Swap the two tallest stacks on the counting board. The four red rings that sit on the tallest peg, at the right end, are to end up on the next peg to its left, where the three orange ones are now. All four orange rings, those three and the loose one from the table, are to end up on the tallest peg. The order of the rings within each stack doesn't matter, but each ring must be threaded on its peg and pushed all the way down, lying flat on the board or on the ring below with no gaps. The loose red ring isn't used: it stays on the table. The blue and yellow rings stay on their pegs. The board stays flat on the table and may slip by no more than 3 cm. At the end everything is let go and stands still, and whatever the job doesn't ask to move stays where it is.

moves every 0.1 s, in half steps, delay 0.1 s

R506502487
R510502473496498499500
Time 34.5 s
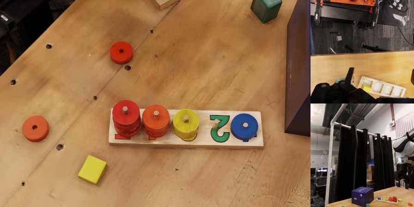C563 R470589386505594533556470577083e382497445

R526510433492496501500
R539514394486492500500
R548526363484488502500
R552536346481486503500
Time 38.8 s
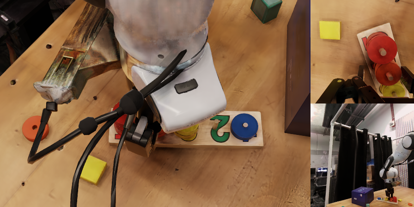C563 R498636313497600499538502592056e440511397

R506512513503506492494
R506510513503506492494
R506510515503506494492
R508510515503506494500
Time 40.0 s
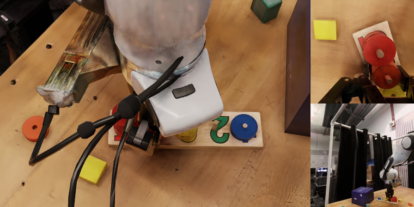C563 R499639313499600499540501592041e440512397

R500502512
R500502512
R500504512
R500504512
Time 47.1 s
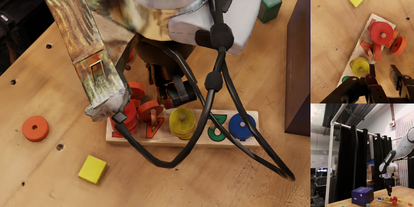C563 R500624321499600502463498593024e432505403

hold
hold
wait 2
R500508500498500500500
R500514500496498499500
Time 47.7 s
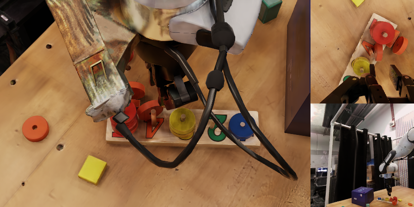C563 R500624321500600501463499593024e432505402

R498512502
R497516506
R495516507500498500500
R495516505
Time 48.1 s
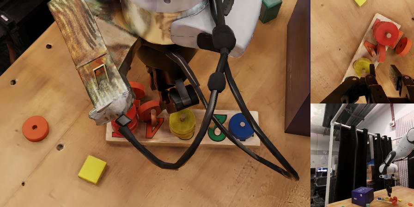C563 R501626320500600500462500592024e433506402

R495518505
R497518506
R497518506
R497518506
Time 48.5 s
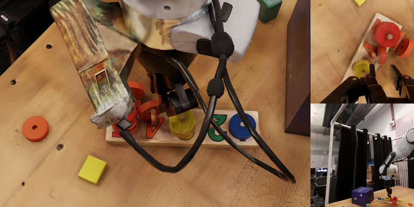C563 R501628320499600500462500592024e434506401

R495518505
R495516505
R495516505
R497514506
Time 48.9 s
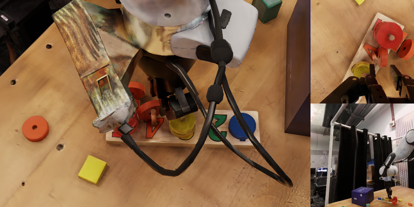C563 R501631320499600499462500592024e435507400

R497512506
R497510506
R497506506500498498476
R495504505500498498476
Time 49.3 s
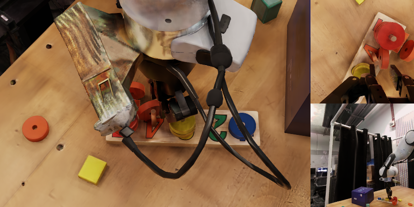C563 R501632320499600499462500592023e435508400

R495502505500498498478
R495500505500498498488
R495500505500498498490
R495500507502498498490
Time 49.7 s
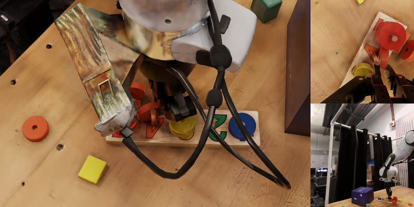C563 R501633320500600499462501592010e435508400

R495500507502498498490
R495500507
R495500507
R495500507
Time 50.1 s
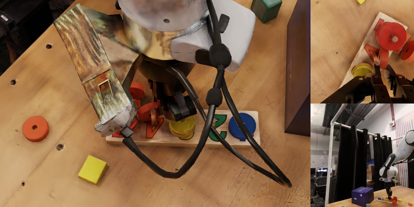C563 R501633320500600499461501592010e435508400

R497500506
R499500506
R501500504
hold
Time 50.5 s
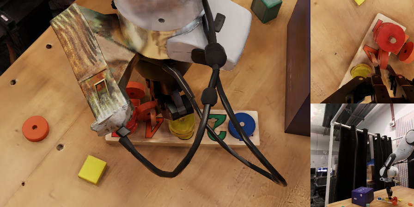C563 R500632320500600499461501592010e435507400

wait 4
R504498503
R506492503
R506486503
R506478503
R504470501
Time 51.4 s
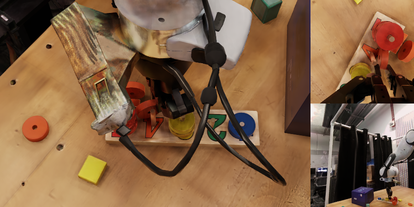C563 R500632321500600500461500592010e434507400

R508460501492500499490
R512454504484500496490
R526456516473502490490
R535462525462502486490
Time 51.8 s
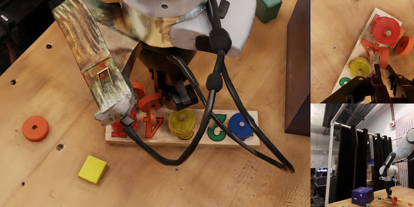C563 R503629323503600497460504592010e433505403

R539472536454502485490
R540478542452502483490
R540484544452504481490
R540486542452504479490
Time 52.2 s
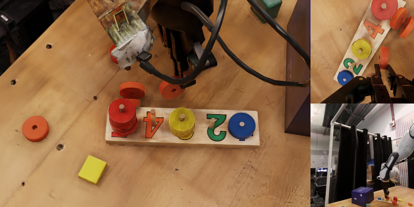C563 R509627328509597478461524589010e431502409

R539494538454504479490
R529494526468502483490
R529500520472502484490
R523496507478502487490
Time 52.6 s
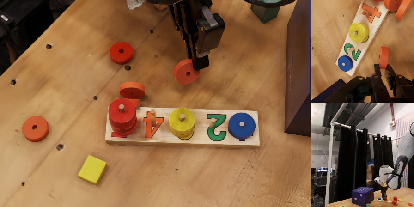C563 R514628334516590459463544582010e431501413

R522494499484502488490
R519510493485502490490
R518520488485502492490
R518526486485500492490
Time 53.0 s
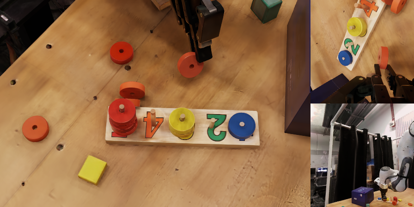C563 R514629337520586452466552579010e433501414

R523522481487500494490
R525516477489500494490
R526512475491500495490
R524512475493500495490
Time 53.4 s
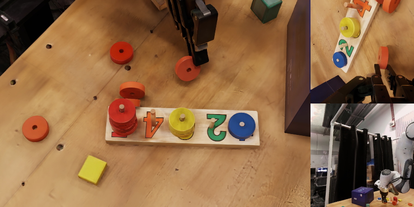C563 R514633338521583449467555577010e437503415

R522510475494498497490
R520508475494498497490
R520504477494498497490
R520502477494498497490
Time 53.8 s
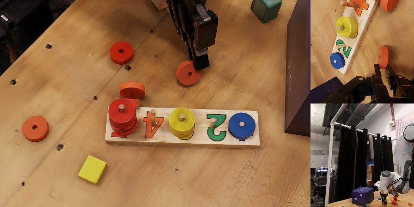C563 R515636338521583449468555577010e440504414

R519502478494498497490
R517502480494498497490
R517502480494498499490
R517502480494498499490
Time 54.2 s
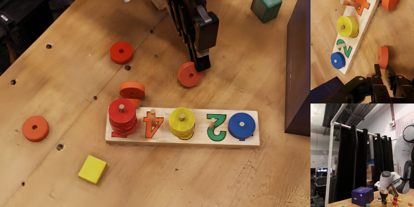C563 R515636337522583449468556577010e440505414

R517502480
R515502482
R514500484
R510500487
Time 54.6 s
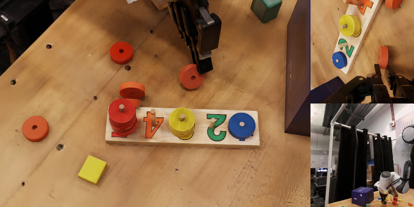C563 R516636336522582448468557576009e441505414

R507500491
R503500494
hold
hold
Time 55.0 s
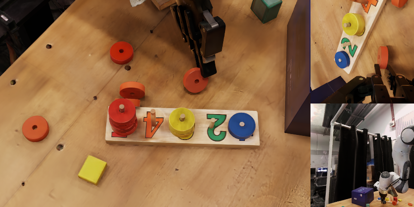C563 R517636335522582447468558575009e443506414

hold
hold
R500500502500500500520
R500500502500500500520
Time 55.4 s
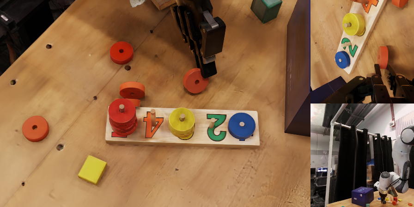C563 R517636335523581447468558575009e443506414

R500500502500500500520
R500498500500500500512
R500496500
R500494500
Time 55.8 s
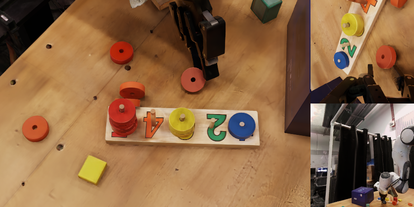C563 R517637335522582447468558575030e443506414

R500494500
R500494500
R500494500
R500494500
R500496500
R500496500
R497492504
R497488506
R492482511
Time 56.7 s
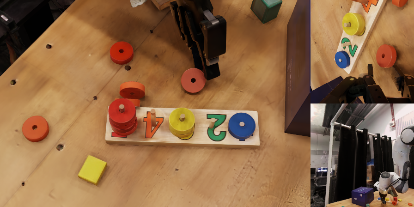C563 R517636335523581446468558575030e443506414

R486476516
R475470519
R467466520
R465470517504512501500
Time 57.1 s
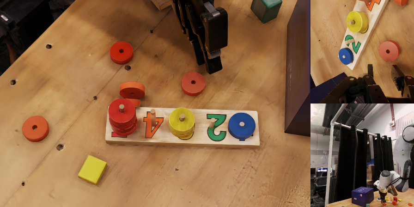C563 R517632336524581447468559575030e440504415

R466476515508522499500
R464480513513540496500
R460482514517552494500
R458484514521560493500
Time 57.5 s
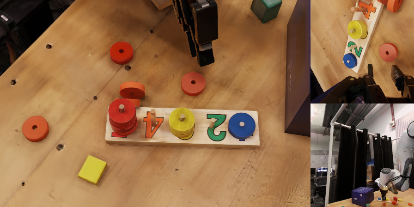C563 R514628336520582447481557580030e434501416

R454484514523564493500
R452486509523564491522
R451486507525564492522
R451490505526566490519
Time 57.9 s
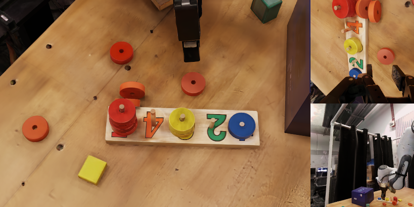C563 R510625336509587451512548587037e430499417

R451492503526568490511
R455492502524568487500
R460492500524570487500
R462494497524570487500
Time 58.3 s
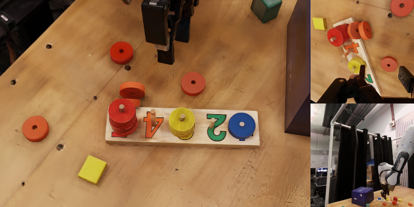C563 R504623335500592460544536582052e427498418

R464496497524570487500
R466498495524570487500
R466498495526572490500
R468500495526572490500
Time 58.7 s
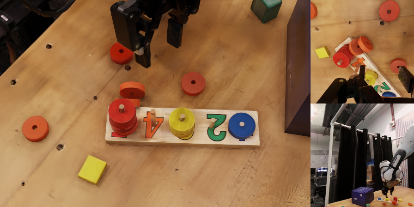C563 R499622333496596471572523565052e425498417

R471502494526570488500
R473508492526570488500
R471512492526570488500
R473518490526572490500
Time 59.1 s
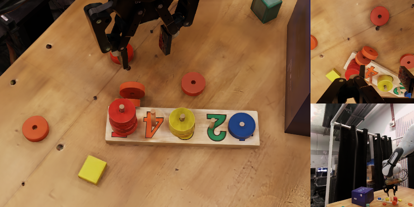C563 R494621331496599484592510538052e425498416

R475524488526572490500
R485528492521558493500
R494528497519546495500
R502524502512528500500
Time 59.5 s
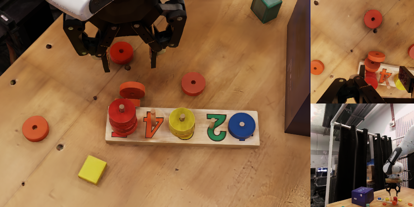C563 R490622329500600495600500507052e425499414

R505520505510516501500
R505516507508510503500
R505514507508506501500
R505512507506506501500
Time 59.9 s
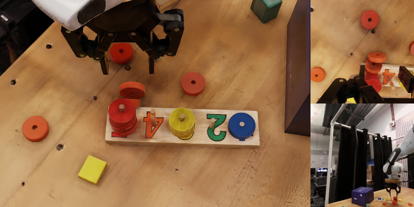C563 R489623329501600497600499500052e426499413

R503512507506504503500
R503512505506504503500
R504508503
R504506501
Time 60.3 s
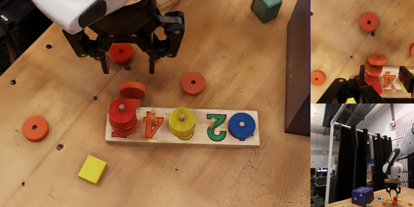C563 R490624330500600499600500498052e427500413

hold
hold
hold
R498496502
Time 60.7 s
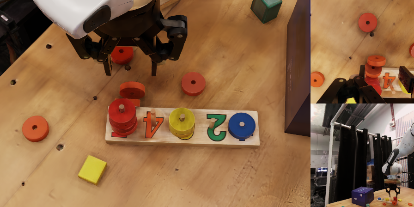C563 R490625329499600500600501497052e429500412

R498496502
R500496502
R500496502
R500498502
R500498502
R499498504
R499498504
R498498502
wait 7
R498508502
R498512502
R500512500498498500500
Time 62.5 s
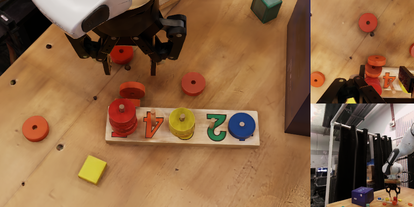C563 R490625330499600500600501497052e428500412

R500516498
R503520496
R505520495498496498500
R505522493
